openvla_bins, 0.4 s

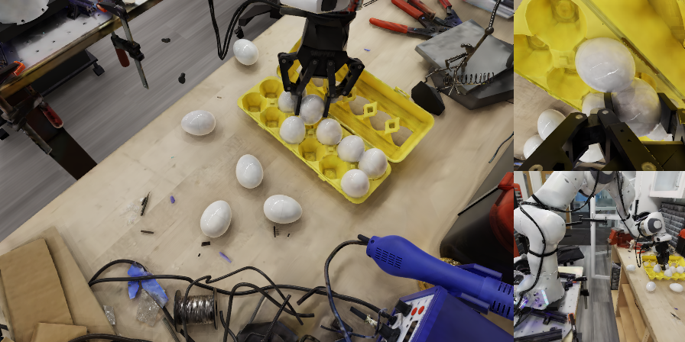R 96 -110 613, -9 79 60, 100 6 7, 46. Camera 554, 1 -45 -89

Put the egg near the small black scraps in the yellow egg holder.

128 128 127 128 128 129 177
